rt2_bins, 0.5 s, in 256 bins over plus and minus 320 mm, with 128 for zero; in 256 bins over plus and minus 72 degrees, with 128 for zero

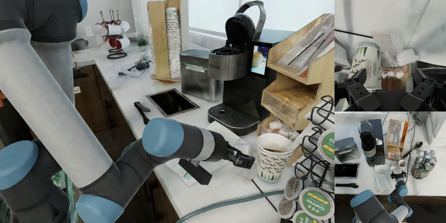R 555 -203 87, 82 9 -56, -13 99 -4, 85. Camera 208 -551 488, 34 81 -48, 90 -42 -8

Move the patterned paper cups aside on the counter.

0 134 112 120 132 120 118 0
